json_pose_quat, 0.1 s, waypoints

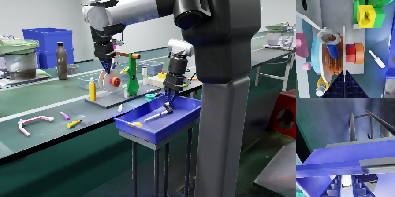R 243 -30 -9, 10 12 -99, -98 17 -8, 17. L 449 184 155, 1 -22 -98, -100 -3 0, 4. Camera -569 1004 473, 64 -69 -33, -73 -68 1
{"right": {"position": [0.243, -0.030, -0.009], "rotation": [0.075, -0.645, 0.760, 0.014], "gripper": 0.017}, "left": {"position": [0.449, 0.184, 0.155], "rotation": [0.077, 0.712, -0.694, 0.078], "gripper": 0.004}}

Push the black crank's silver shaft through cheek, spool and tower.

{"right": {"position": [0.244, -0.031, -0.023], "rotation": [0.078, -0.646, 0.759, 0.014], "gripper": 0.000}, "left": {"rotation": [0.077, 0.713, -0.692, 0.080], "gripper": 0.000}}
